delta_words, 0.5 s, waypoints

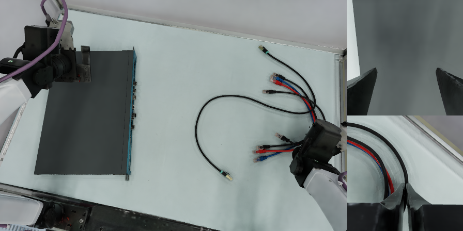R 448 705 121, 75 57 34, 46 -9 -88, 5. L -318 615 339, -9 78 62, 99 12 0, 88. Camera 752, -1 95 30, 100 1 0

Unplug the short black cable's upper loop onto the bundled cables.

R right 8 down 10 away 17 tipaway 6 ccw 2 tipright 1 close 5 L right 0
